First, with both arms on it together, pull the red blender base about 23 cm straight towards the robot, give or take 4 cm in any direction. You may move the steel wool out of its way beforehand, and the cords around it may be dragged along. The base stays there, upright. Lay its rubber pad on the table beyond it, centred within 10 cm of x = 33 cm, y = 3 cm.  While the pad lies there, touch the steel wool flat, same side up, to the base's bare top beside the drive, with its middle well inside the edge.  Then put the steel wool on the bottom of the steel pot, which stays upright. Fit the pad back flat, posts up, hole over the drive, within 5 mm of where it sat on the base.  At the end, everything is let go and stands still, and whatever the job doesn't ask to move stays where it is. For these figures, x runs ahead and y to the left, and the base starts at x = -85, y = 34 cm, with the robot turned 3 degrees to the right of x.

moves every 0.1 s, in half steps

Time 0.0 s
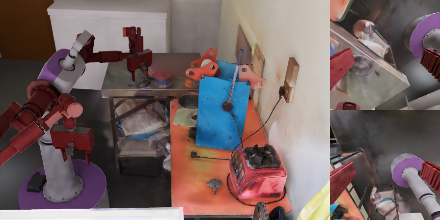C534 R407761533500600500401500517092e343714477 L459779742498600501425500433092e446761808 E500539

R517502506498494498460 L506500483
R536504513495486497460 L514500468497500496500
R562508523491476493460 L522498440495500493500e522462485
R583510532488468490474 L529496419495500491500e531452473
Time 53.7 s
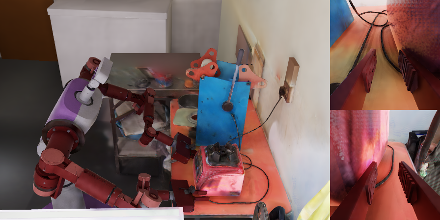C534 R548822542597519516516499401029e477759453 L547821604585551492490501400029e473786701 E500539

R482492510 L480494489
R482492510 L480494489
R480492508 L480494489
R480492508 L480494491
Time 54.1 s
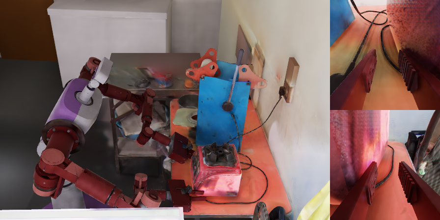C534 R545822542597519516516499401029e477759452 L543821604586551492490501400029e472787701 E500539

R480494510 L482494490
R480494510 L482494488
R480492510 L480494489e488516498
R480494510 L480496489e488516498
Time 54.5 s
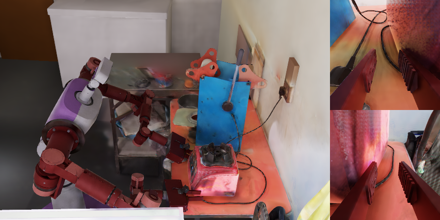C534 R541821541597518516516499401029e477760452 L540820604586551492490501400029e471789701 E500539

R480494510 L480496489
R480494510 L480494489
R480494510 L480494489
R486494512e506490508 L488496490
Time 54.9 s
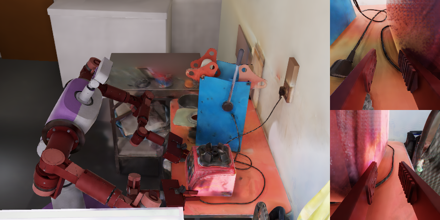C534 R538821541597518516516499401029e477760452 L536820604586551492490501400029e470790700 E500539

R496494512e506490508 L496496490
R498494512 L498496490
R498494510 L498496490
R498494512 L498496490
R498494512 L498496490
R498494512 L498496490
R496494512 L498494490
R496494512 L500494490
R498494510 L500496490
R498494510 L498496490
R498494512 L498496490
R498494512 L498496490
R498490496 L498488502
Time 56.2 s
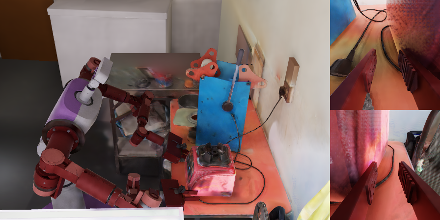C534 R537821541597518516517499401029e477759452 L536820604586551492490501401029e470790701 E500539

R500488482 L498482514
R501480458 L481474524500506508500
R500476434 L463468533502506518500
R515450440492492520500 L431468526509506536540e504492504
